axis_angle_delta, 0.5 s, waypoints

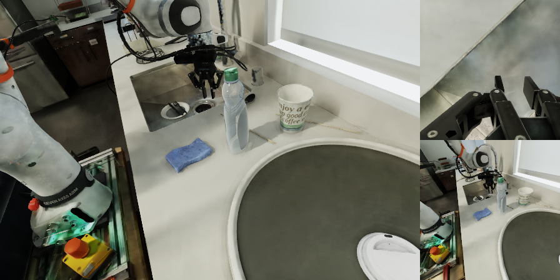R 500 172 14, -9 -12 -99, -72 70 -1, 30. Camera 283 -482 415, 20 71 -67, 89 -41 -18

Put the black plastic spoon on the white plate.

position: 7.0 -11.7 3.6; rotation: -0.07 0.19 -0.98 20.5; gripper: 3.0
